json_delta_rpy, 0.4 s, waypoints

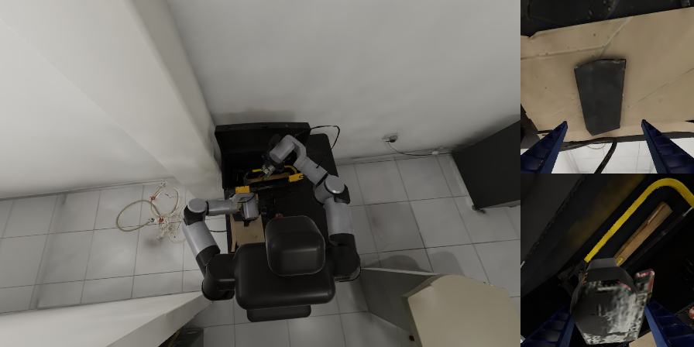R 521 -23 243, 21 13 -97, -66 -71 -24, 70. L 285 150 66, 1 13 -99, -100 5 -1, 85. Camera 49 56 1369, 35 -1 -94, -9 -100 -2

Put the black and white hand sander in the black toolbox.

{"right": {"position": {"x": 13.6, "y": -0.3, "z": -86.1}, "rotation": {"roll": 0.6, "pitch": -2.4, "yaw": -1.5}, "grip": 0.28}, "left": {"position": {"x": 0.1, "y": 0.3, "z": 0.0}, "rotation": {"roll": 0.1, "pitch": 0.0, "yaw": 0.1}, "grip": 0.83}}
